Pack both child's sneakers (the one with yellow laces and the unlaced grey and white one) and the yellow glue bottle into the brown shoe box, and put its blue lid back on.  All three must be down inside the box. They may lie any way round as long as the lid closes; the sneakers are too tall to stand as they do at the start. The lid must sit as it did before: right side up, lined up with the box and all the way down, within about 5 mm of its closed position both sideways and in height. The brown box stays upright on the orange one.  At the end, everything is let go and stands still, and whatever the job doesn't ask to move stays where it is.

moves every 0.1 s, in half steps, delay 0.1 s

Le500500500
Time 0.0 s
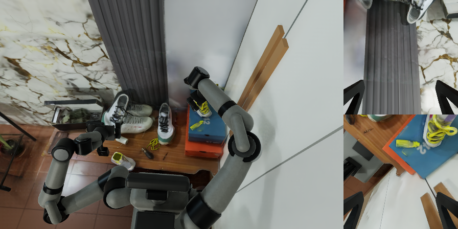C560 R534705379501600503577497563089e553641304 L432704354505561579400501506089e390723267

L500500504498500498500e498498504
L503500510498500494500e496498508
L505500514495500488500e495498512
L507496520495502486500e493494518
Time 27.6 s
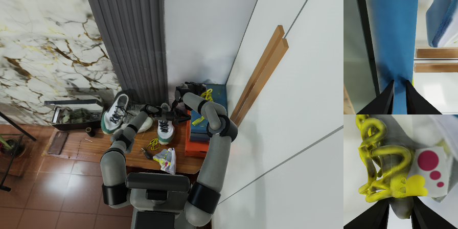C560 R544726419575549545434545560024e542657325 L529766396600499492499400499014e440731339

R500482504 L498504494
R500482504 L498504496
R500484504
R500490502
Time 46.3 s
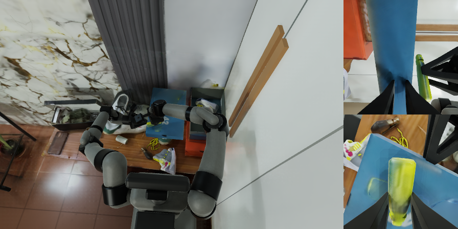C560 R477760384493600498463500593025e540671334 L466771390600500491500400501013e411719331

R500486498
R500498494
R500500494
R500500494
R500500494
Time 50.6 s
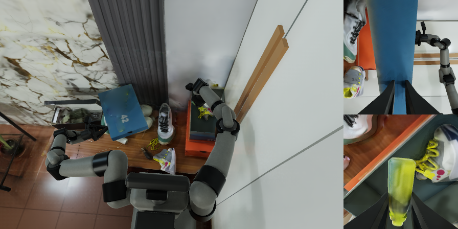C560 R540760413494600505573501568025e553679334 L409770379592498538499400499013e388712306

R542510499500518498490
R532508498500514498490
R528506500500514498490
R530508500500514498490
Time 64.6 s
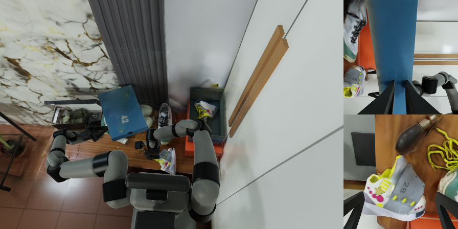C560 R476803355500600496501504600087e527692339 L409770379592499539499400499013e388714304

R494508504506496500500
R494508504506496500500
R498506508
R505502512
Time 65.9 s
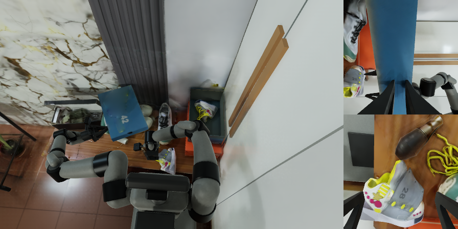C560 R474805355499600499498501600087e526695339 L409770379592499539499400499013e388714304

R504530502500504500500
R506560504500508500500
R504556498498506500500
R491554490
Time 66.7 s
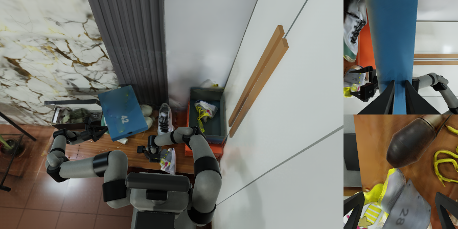C560 R477822357500600500502500600087e524708338 L409770379592499539499400499013e388714304

R491564490
R491554481
R485540489
R490536493
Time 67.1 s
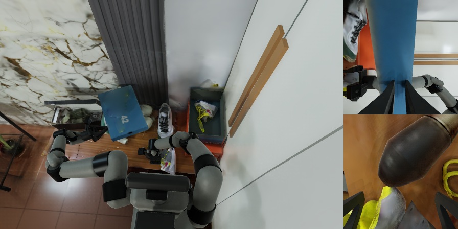C560 R477833357500600500502500600087e521716336 L409770379592499539499400499013e388714304

R494520492498500500460
R495508490498500500460
R500502496498500500460e508508500
R500502498498500500460e508508500
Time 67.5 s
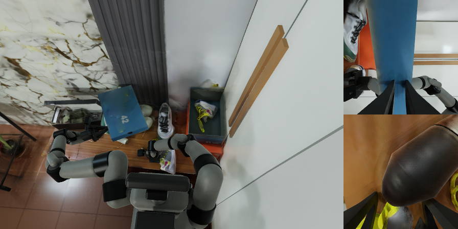C560 R475837356499600500501500600052e519719334 L409770379592499539499400499013e388714304

R504502496498502500460
R502502494498502500460
R500500496498502500460
R500500496
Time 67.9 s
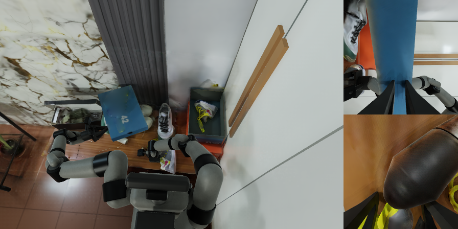C560 R475837356500600500501500600051e520720334 L409770379592499539499400499013e388714304

R502502496
R504476496
R502452496
R497432510
R499428524
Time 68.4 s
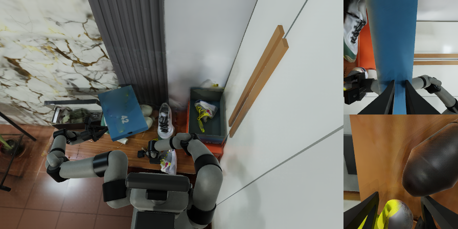C560 R476830353500600497502503600051e523716336 L409770379592499539499400499013e388714304

R501456516
R503482514
R501494510
R496496506
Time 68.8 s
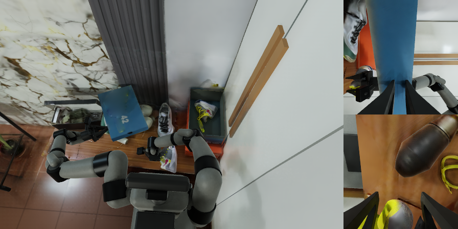C560 R476825355500600498501502600051e525711338 L409770379592499539499400499013e388714304

R496496504
R496496502
hold
hold
hold
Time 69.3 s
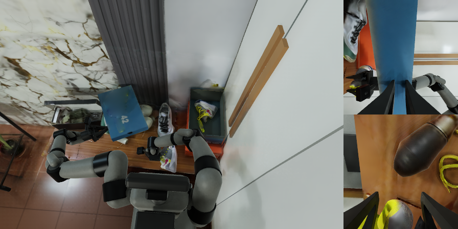C560 R476825355500600499502501600051e525711338 L409770379592499539499400499013e388714304

hold
hold
R500454502
R500406500 L500500502500500500490
R501378512502502500490
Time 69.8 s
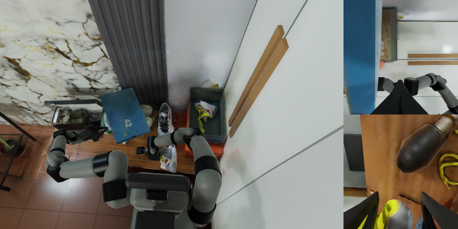C560 R475819354500600498502502600051e526707338 L409770379592499539499400499000e388714304

R511382517504506500490
R519386521506512500490
R517386521504516500490
R518386525504520500490
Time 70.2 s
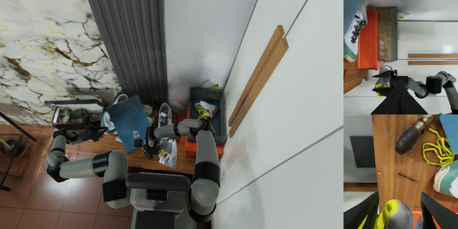C560 R476795356499600500508501600051e532690339 L409770379592499538499400500000e388714304

R518386527506524500490
R520388527506526500490
R522390529506524500490
R542404538506530500490
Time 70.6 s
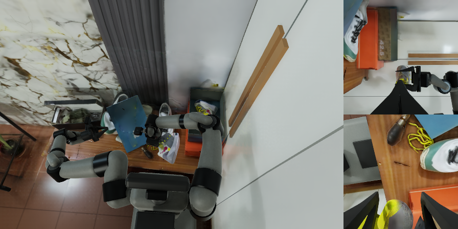C560 R478772361499600503525498597051e538677336 L409770379592499538499400500000e388714304

R561420544508536502490
R575456546506536500490e528444466
R573480540506530502490e516450467
R562490538506526502490
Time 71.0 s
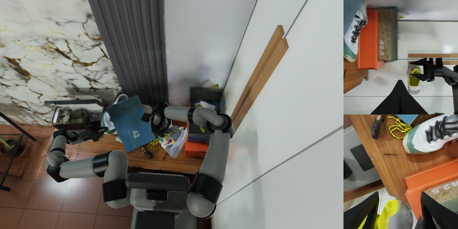C560 R489758370499600508546494589051e544666331 L409770379592499538499400500000e388714304

R562494536504526502490
R567498540506528502490
R570502538506528502490e507478480
R570502538504528502490e501474480
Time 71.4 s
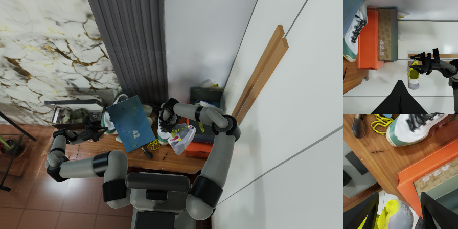C560 R501758376500599510561492579051e547663328 L409770379592499538499400500000e388714304

R567496540506528502490
R557496541506526506490
R566500538506528504490
R572502538506530502490e502492492
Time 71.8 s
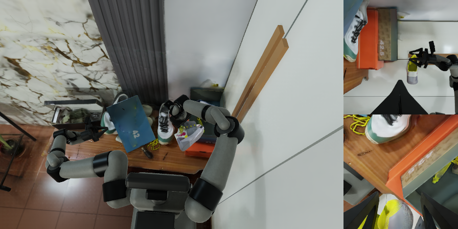C560 R514757383502599513574490566051e549660325 L409770379592499538499400500000e388714304

R570506534504528502490e494492494
R566500538506524502490
R553494543508524506490
R560502536506526504490
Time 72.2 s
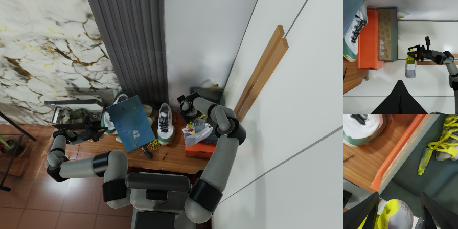C560 R528757390505599516585488550051e550660324 L409770379592499538499400500000e388714304

R568506536504528502490
R568506536504528502490e502514508
R566504534504528502490e500514508
R566504532504526502490
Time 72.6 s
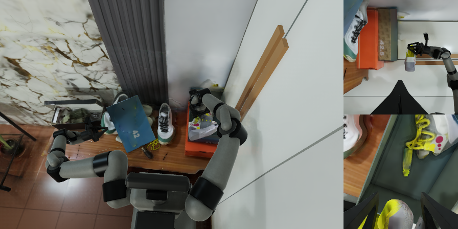C560 R541757398507598519594488532051e552663325 L409770379592499538499400500000e388714304

R564506534504526502490
R560510528504524502490
R535508518502516502490
R527506514500512502490
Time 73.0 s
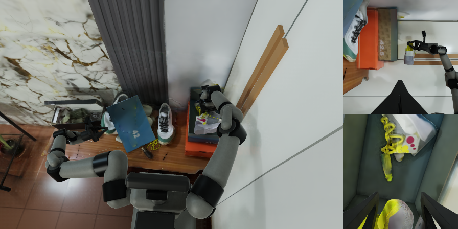C560 R554757404509597521598487514051e552666327 L409770379592499538499400500000e388714304

R529504514502512502490
R531506514502512502490
R523508511500510502490
R523506509500508500490
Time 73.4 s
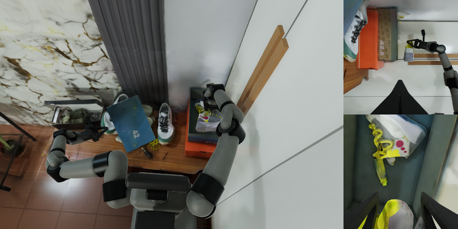C560 R560757407511597521599488506051e552669328 L409770379592499538499400500000e388714304

R512506507500506500490
R510506507500506502490
R512506507
R512506505500506500490
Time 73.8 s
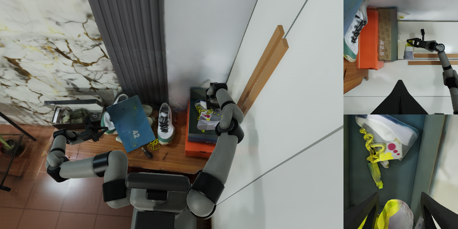C560 R563757409511597521599488502051e552670329 L409770379592499538499400500000e388714304

R512506505
R510506503
R506504502
R506504500
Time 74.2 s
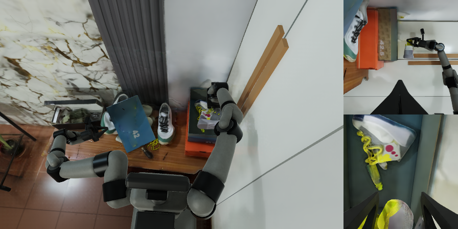C560 R563757410511597521599488500051e551671330 L409770379592499538499400500000e388714304

R506504500
R506504500
R506504500
R506504500
R504504500
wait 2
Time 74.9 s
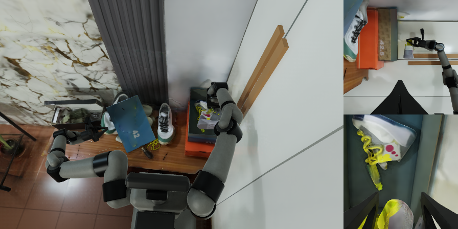C560 R563757410511597521599488501051e551672330 L409770379592499538499400500000e388714304

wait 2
R494530500
R488560501
R486560497
R484558499
R490558505
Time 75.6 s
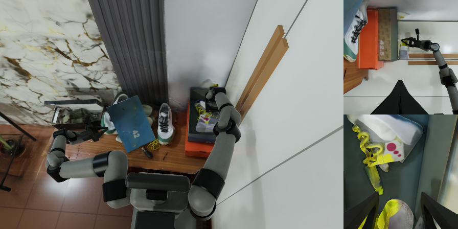C560 R562767409511597520599489500051e551677332 L409770379592499538499400500000e388714304

R494556502
R492566496
R494560500
R494554504
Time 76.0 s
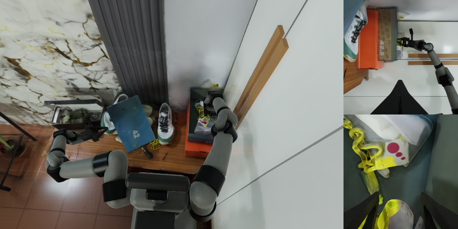C560 R562779409512597520599488500051e551684334 L409770379592499538499400500000e388714304

R490534503
R492528502e502520504
R492524504
R494524502
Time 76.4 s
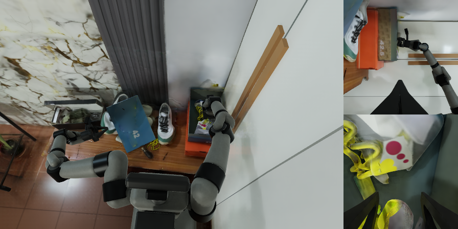C560 R561787409511597520599488501051e550690336 L409770379592499538499400500000e388714304

R500520500
R496512502
R490510505
R492510506
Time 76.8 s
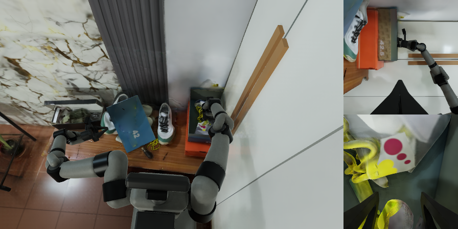C560 R562791409512597520599488500051e549693336 L409770379592499538499400500000e388714304

R494510506
R492514502
R490510505
R492504504
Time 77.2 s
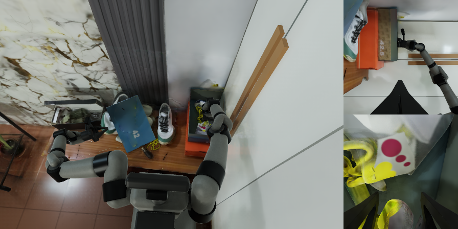C560 R563794409513597520599487500051e548695336 L409770379592499538499400500000e388714304

R492498504
R492496504
R492496504
R492496504
R492496504
R494496504
R494496502
R496496502
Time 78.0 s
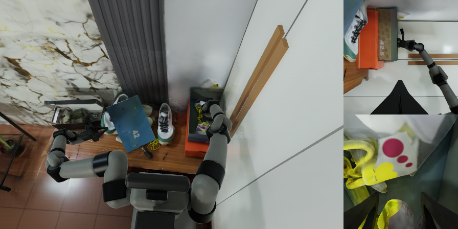C560 R563794409512597520599487500051e548695337 L409770379592499538499400500000e388714304

hold
hold
hold
R502500500502502502517
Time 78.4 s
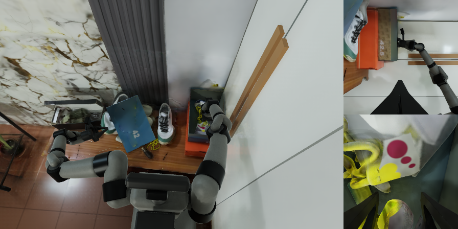C560 R562794409512597520599487501051e548695337 L409770379592499538499400500000e388714304

R500500500500502502517
R502500500500500500516
R504502498
R500504496
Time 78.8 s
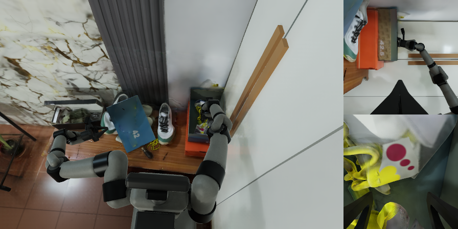C560 R562794410511597522599488500066e548695337 L409770379592499538499400500000e388714304

R498504496
hold
R500460496
R498416492
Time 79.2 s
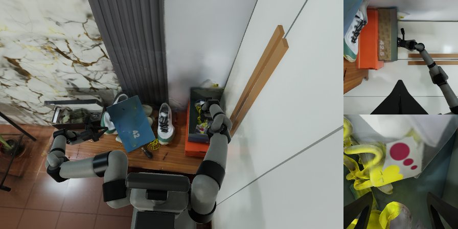C560 R560793409510597521599490501066e550691336 L409770379592499538499400500000e388714304

R504382500
R510378501
R502390492500498500500
R491396490496492502500
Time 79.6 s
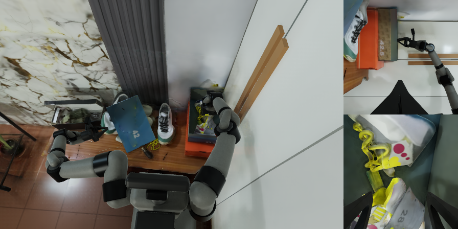C560 R559771408510597522599490502066e553678332 L409770379592499538499400500000e388714304

R482394493494482504500
R470394496494476506500
R464396496494470506500
R460398496494468508500
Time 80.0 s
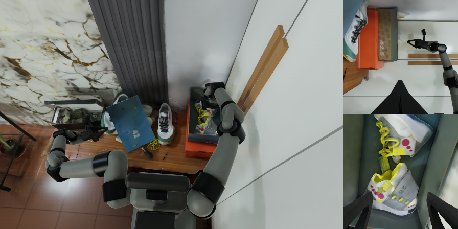C560 R554751406503598517598494518066e552666328 L409770379592499538499400500000e388714304

R458398497492468508500
R456398497492468508500
R470438500496482504500
R490474503
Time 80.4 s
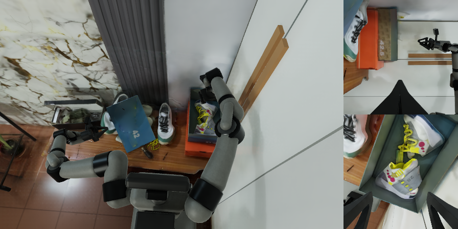C560 R548734406495599513593500536066e549659325 L409770379592499538499400500000e388714304

R504504498
R504506498
R502504498
R502504498
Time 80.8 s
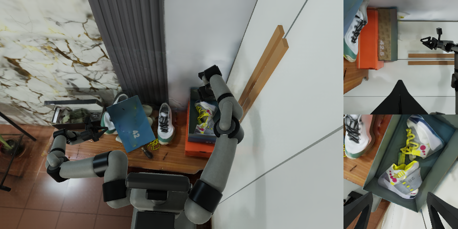C560 R546732406494599513593501537066e547658324 L409770379592499538499400500000e388714304

R502504500
hold
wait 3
L497516490509492510538
L495534480517482517538
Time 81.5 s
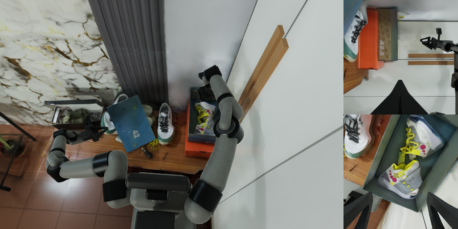C560 R546732406494599513593501536066e547658324 L409770379592499539500400498004e387713303

L490550467517478521531
L488558461515480521511
L490548467517480519500
L490542473517480519500
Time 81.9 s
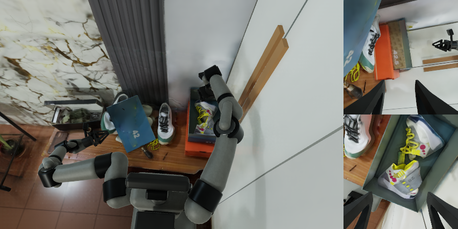C560 R547732406494599513593501536066e547658324 L408779375585504552514402484037e384707297

L492546474517478519500
L495550476517478519500
L499558484517478519500
L502566492519478519500
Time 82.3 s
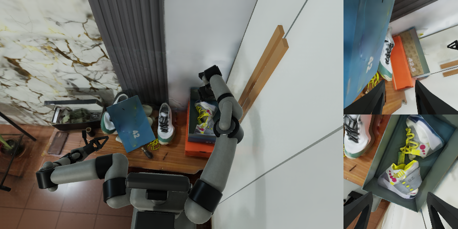C560 R547732406494599513593501536066e547658324 L406789371574508566534410472037e384708294

L506570504519480517500
L512578505515482513500
L506552502506488508500
L506538508508490508500
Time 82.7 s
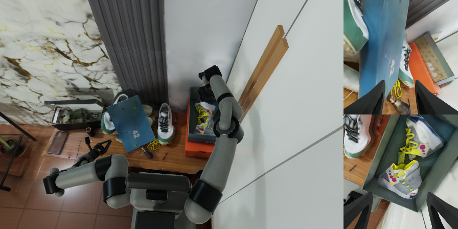C560 R547732406494599513593501536066e547658324 L407801372566506575545416468037e386718292

L503540512511490509500
L505542514511488509500
L508532500504494504500
L504526500502496504500
